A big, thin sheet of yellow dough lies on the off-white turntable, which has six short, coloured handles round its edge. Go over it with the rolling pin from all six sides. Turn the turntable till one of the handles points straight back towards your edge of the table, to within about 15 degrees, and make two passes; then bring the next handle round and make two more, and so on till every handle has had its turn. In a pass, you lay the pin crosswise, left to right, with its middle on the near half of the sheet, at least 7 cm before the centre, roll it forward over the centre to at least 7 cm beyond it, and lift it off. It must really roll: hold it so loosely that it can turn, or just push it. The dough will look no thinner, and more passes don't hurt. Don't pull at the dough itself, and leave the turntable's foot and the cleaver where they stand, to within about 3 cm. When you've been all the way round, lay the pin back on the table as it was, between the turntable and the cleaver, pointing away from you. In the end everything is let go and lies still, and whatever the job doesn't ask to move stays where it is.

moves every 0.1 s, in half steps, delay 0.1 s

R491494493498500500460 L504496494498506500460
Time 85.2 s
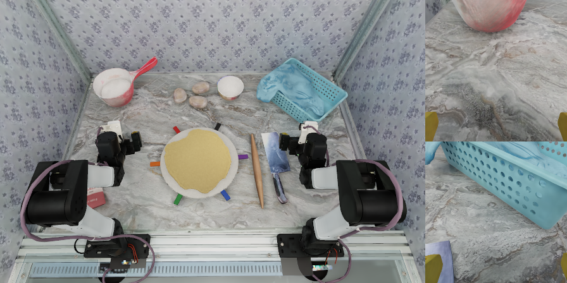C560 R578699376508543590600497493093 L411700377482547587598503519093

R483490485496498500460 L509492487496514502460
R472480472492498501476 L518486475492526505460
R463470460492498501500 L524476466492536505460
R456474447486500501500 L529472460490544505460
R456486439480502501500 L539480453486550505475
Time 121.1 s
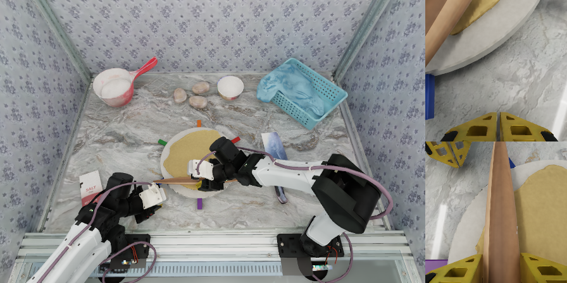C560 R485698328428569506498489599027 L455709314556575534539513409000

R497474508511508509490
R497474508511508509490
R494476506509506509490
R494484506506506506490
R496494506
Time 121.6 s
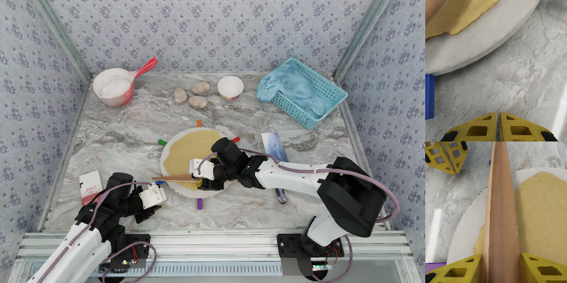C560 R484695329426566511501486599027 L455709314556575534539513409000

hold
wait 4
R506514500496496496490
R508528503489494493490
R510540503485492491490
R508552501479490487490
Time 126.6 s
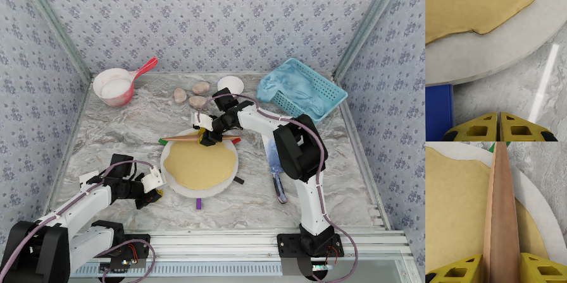C560 R485701372430572500498497600027 L454711322558579517537492408000

R495422430511502507490 L480492555516504499500
R494432412508502505490 L472492564514502499500
R492448410510504505490 L473492572516504501500
R491462418515508507490 L473492580514506501500
R497474420515512507490 L472494584514506501500
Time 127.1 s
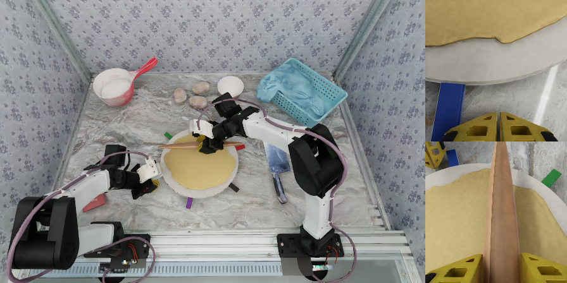C560 R485692357429571499495496600027 L450711332559579518538493408000

R495480424517512509490 L476496590512506501500
R491480428519512511490 L482498587512506501500
R490482439519512513490 L487500583510504501500
R490484447519514513490 L493500581508502499500
R489484459517514513490 L497500576508502499500
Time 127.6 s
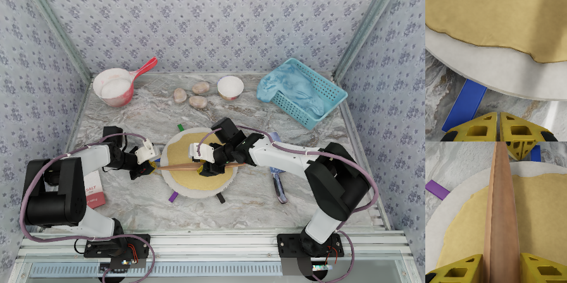C560 R486694338429571502495493600027 L446710348560578519536495407000

R490484469517514511490 L499502570506502502500
R491480485515514511490 L499502550506500502500
R492478495515512511490 L505504540
R494478498513512511490 L506506534
R496480498513510511490 L506506536
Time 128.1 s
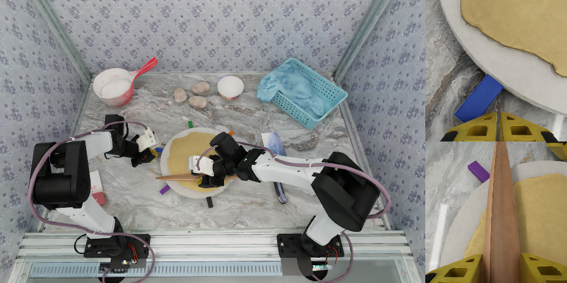C560 R485696331428570505498490599027 L446710359560577520536497407000

R496480496513510511490 L508506532
R496478498511510511490 L508506526
R494476498511508511490 L505508522
R494474502511508509490 L508508524
R494474504511508509490 L508508524
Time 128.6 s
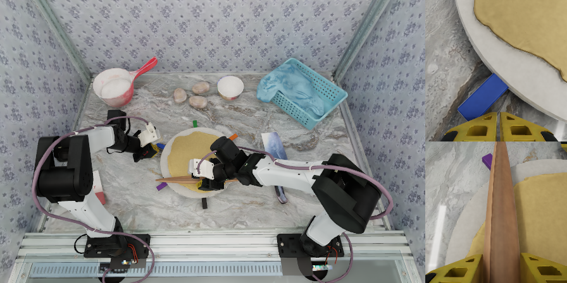C560 R485698329428569506499489599027 L447710364560577521535497406000

R496474504511508509490 L508508524
R496474504511508509490 L505508518
R496474504511508509490 L503508512
R496474504511508509490 L503508510
R496476506509506507490 L501508508
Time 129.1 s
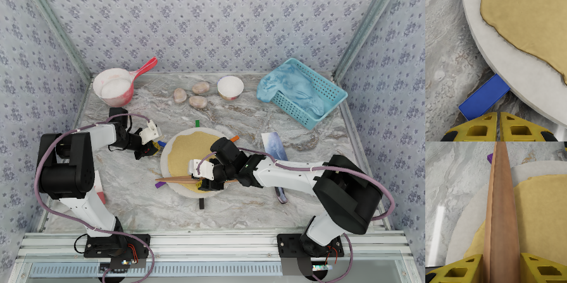C560 R485697329427568508500488599027 L447710366561577520535497407000

R496484506506504506490 L501508508
R498494506 L501508508
L501508508
L500508506
L498506504
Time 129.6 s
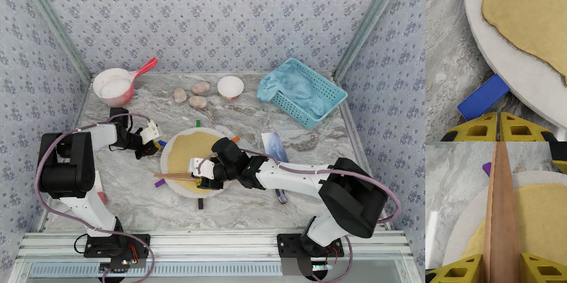C560 R484694330426566513503484599027 L448710367561577521536498407000

L496504502
L496504500
L496504498
hold
hold
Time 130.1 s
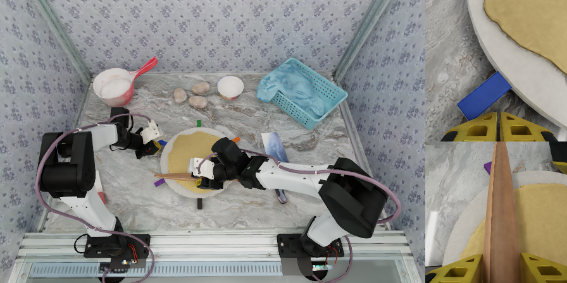C560 R484694330426566513503484599027 L448711367559577522536499407000

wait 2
R496514500494498496490 L490496499
R494528500489496493490 L480490501
R494540502483494491490 L462482503
R496550504479492489490 L446472504
R494540504481490491490 L448472499
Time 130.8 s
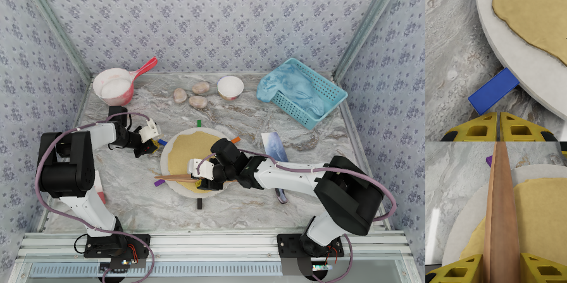C560 R484698329427568510502487599027 L445709369559578524537501407000

R496528506484492493490 L459478489494506496500
R494516504488492497514 L482486469492508497500
R494510500490492499506 L495490456492506495500
R496508500492492499500 L502486436494504494500
R498512500492494497500 L503480420496504494500
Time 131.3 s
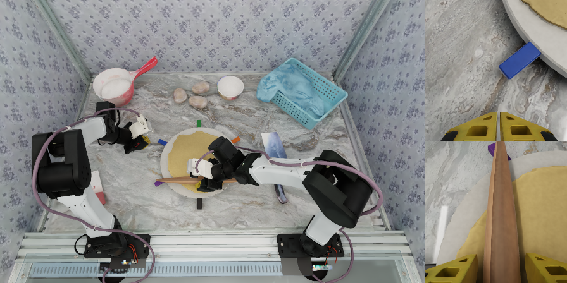C560 R484701330429570505500492600035 L438707370557579524537502407000

R500512502494494496500 L501470402500502494500
R500514500494496496500 L499462398504502496500
R502514500494496494500 L503470418502502494500
R502510496494498496500 L504476416502502494500
R502504498 L506482407502502494500
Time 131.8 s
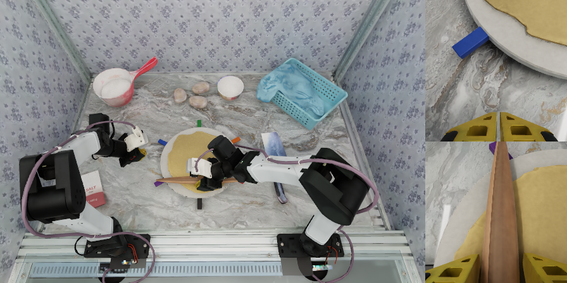C560 R483702330429570503498495600033 L437703357556579526537504407000

L508486413500502494500
R504502504 L510482413502504494500
R505502510 L512486409502504494500
R503500510 L512492415497502492500
R507500520 L516492409497502492500
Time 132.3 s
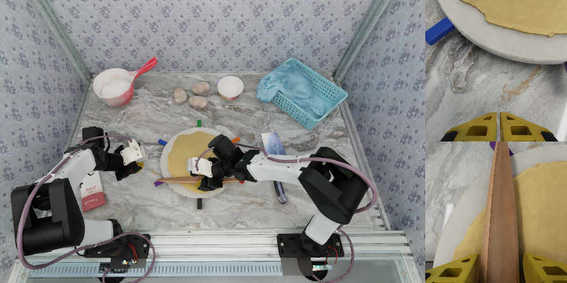C560 R484702331429571501498496600033 L436701344555578529538508408000

R512500531 L520494404499504492500
R512502531 L518498413497504490500
R507504546 L526500408497504490500
R502504554 L534506406497504490500
R497502544 L532506414495504490500
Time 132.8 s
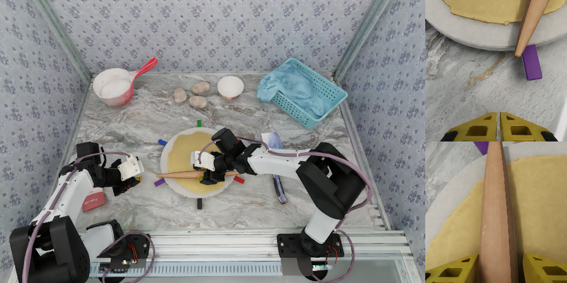C560 R486702337429571501498497600033 L437701331553578532538512408000

R502502556 L543510417495502490500
R502506562 L551516418495502490500
R500506556 L549522423493502488500
R502508562 L548526439491498491500
R502508564 L551534453487494493500
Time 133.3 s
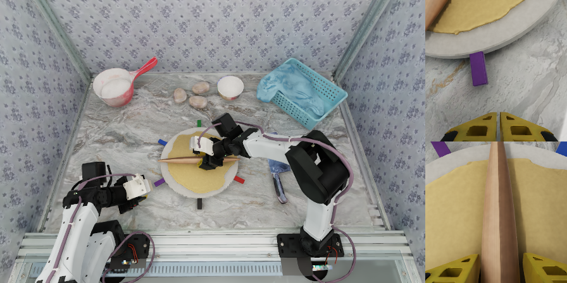C560 R485702351429570503499495600033 L444702319555576535535517408000

R499506552 L544532463490494495500
R502508556 L535528488496488496500
R504510558 L531526510498482498500
R502510560 L523522513500486498500
R504512556 L507510520504484498500
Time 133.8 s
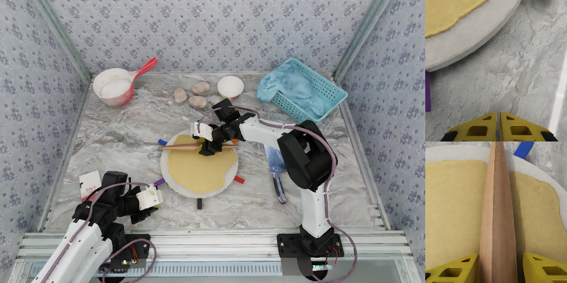C560 R484701365428570503499495600033 L454708312558577528531511405000

R506512536496498496500 L496500524506482498500
R503512520496496496500 L495502516506488498500
R502512504496496496485 L497504510504492500500
R502512498496498496485 L496504506504494500500
R504500496496498496491 L498502504
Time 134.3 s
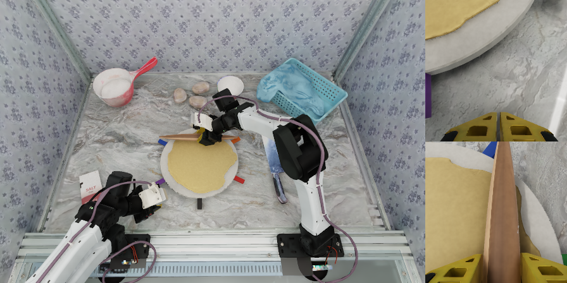C560 R484702374429570503498494600028 L454709314556576532537511408000

R504488496496500496491 L498500504
R503462482496500498491
R500438470
R500436472
R497424452506502506490
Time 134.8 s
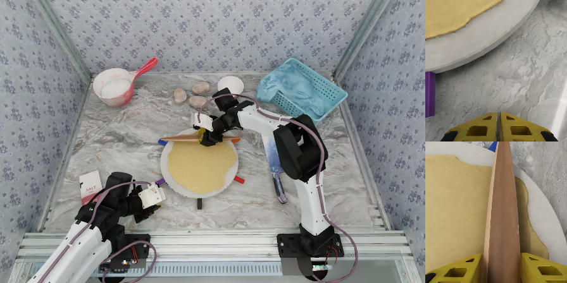C560 R485701372431572500497498600027 L454709314556576534538512409000

R493420432511504507490
R492430416511504507490
R488446415513506507490
R491462422515508507490
R495472422515512507490
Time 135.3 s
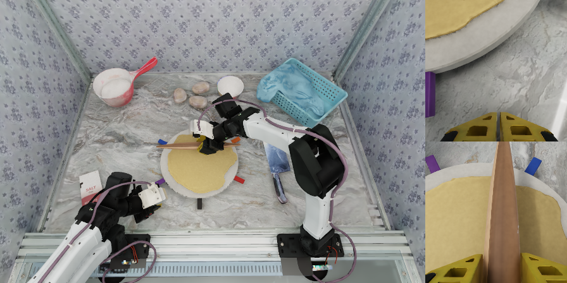C560 R485692357429571499495496600027 L454709314556576534538512409000

R493480426517512509490
R489480431519512511490
R488482443519514511490
R488478469517514511490
R491478481517514511490
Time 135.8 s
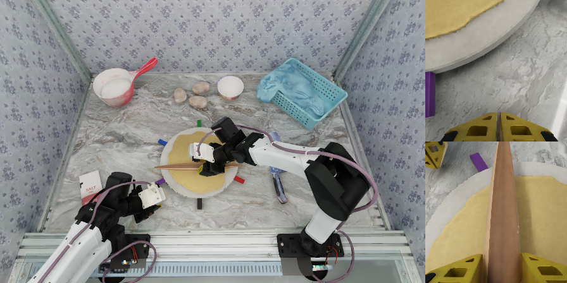C560 R485694338429571501495493600027 L454709314556576534538512409000

R491480487515514511490
R495484480515512511490
R493484480513512511490
R493480486513512511490
R492476495513512511490
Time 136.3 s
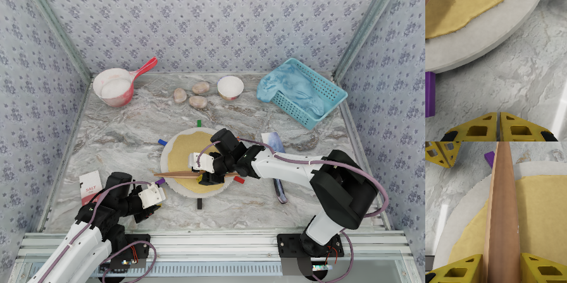C560 R485696332429570504497491600027 L454709314556576534538512409000

R492476497513510511490
R494478496513510511490
R496482494513510509490
R495482492513510509490
R494478498513510509490
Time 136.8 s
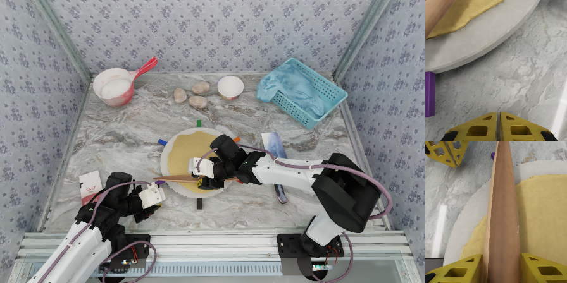C560 R485697329428569506498490599027 L454709314556576534538512409000

R494474504511510511490
R495474508511510511490
R497474508511508509490
R497474508511508509490
R497474508511508509490
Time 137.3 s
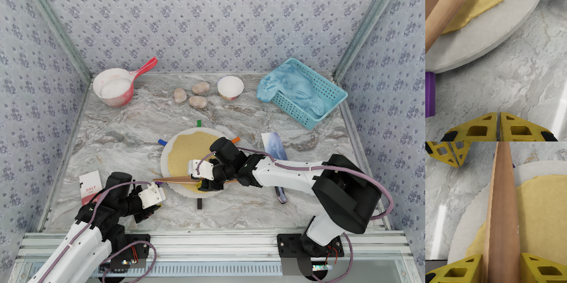C560 R485697328428569507499489599027 L454709314556576534538512409000

R495476508509506509490
R494484506506504506490
R496494504
hold
hold
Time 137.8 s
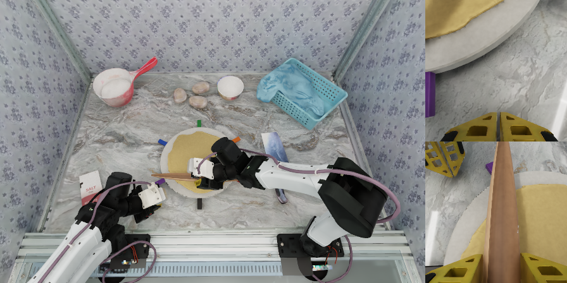C560 R484694330426566512502484599027 L454709314556576534538513408000

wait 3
R504514502494498496490
R510528503489496493490
R510540505485494491490
R510552503479492489490
R508554499479490487490
R504544498479488489490
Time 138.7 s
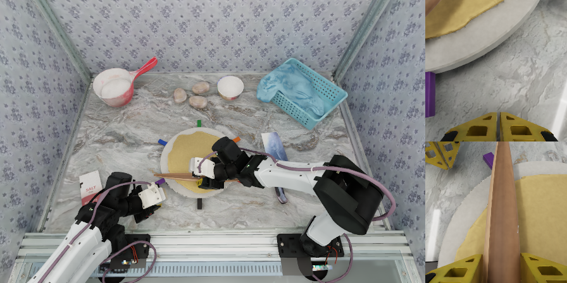C560 R486698331428568510503488599027 L454709314556576534538513408000

R496522496486488495514
R494512498490490499506
R496510496492490499500
R498514496492492497500
R498514496492492497500
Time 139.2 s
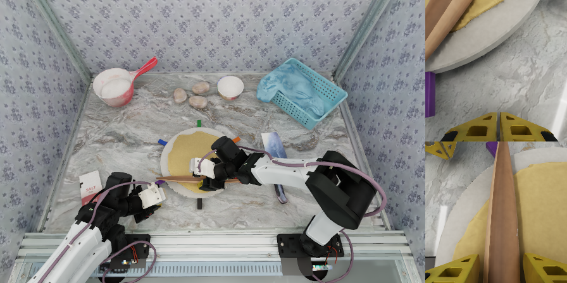C560 R486701331428570506501492600033 L454709314556576534538513408000

R498514498492492497500
R502514496494494494500
R506512494494496494500
R506508494496498496500
R502506496
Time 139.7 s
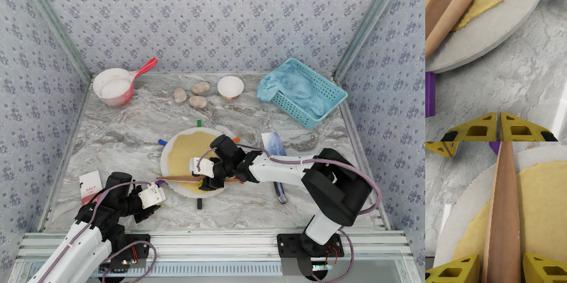C560 R485702330429570502498495600033 L454709314556576534538513408000

R502504500
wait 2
R500500506
R501500510
R500500526 L502502494494502498500
R500500536 L503504490488504497500
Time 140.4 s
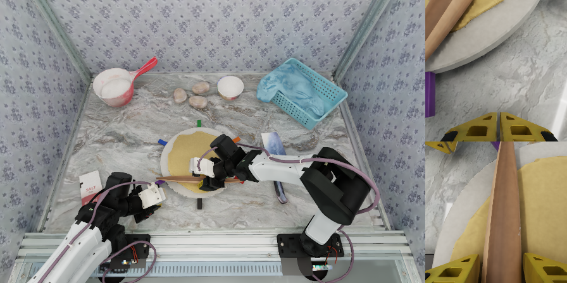C560 R486702331430571501498496600033 L454709314556576534538513408000

R500500556 L505506484484506495500
R501500568 L507504482480506493500
R499502578 L509498483482506493500
R499504580 L511494485484506493500
R502506558 L509490491489504493500
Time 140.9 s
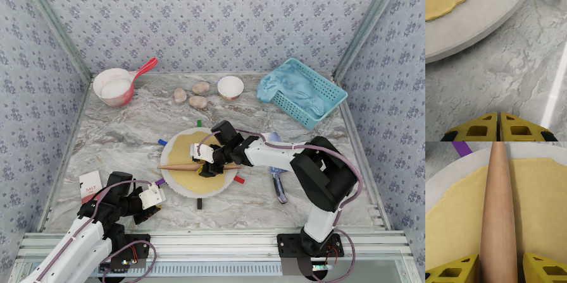C560 R485702345429570503499496600033 L454712312556578526537504407000

R504508558 L510484497493502492500
R504506558498494498500 L508482499495502492500
R499506550 L508484499496502494500
R504506556 L506484500496502494500
R504508556 L506488500
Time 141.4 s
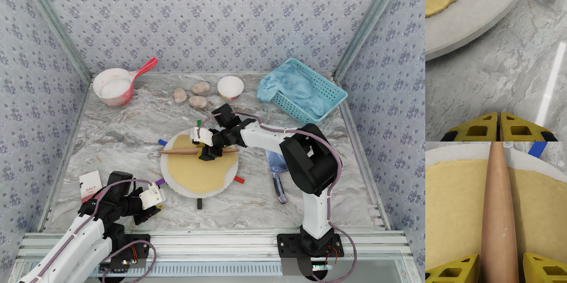C560 R484702360429570503499494600033 L455711311558578523536501407000

R500508556 L504492498
R504510554 L502498496
R506512536496498496500 L501500510
R505512520496498496500 L500500526
R502510504494498496485 L501498546
